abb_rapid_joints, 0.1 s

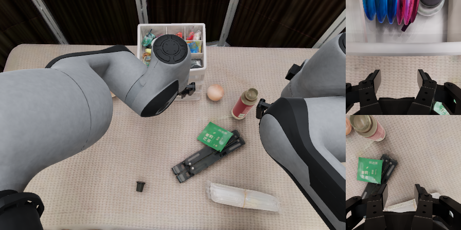R joints 10 -39 -19 -159 -14 120 -11, 327 -307 248, 0 0 -100, -54 -84 0, 40. L joints -26 14 -6 -129 13 151 -86, 493 -54 128, 18 -1 -98, -3 -100 0, 54. Camera 140 -47 839, 37 -1 -93, -5 -100 -1
T_ROB_R: MoveAbsJ [9.6,-39.0,-19.3,-158.7,-13.8,120.4,-11.1], vmax, fine, tool0;
T_ROB_R: g_MoveTo 39.8;
T_ROB_L: MoveAbsJ [-26.4,13.8,-5.7,-129.0,13.3,151.0,-86.4], vmax, fine, tool0;
T_ROB_L: g_MoveTo 54.4;

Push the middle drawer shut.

T_ROB_R: g_MoveTo 39.9;
T_ROB_L: MoveAbsJ [-24.7,6.9,-8.5,-127.6,4.2,137.4,-78.9], vmax, fine, tool0;
T_ROB_L: g_MoveTo 65.3;
